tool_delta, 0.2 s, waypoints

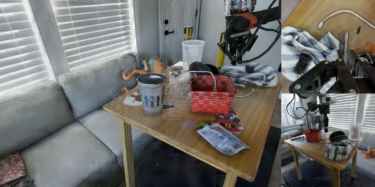R 344 228 629, 16 99 4, -98 17 -8, 18. Camera 346, -4 48 88, 100 7 0

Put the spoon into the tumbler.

R502506519497503499501
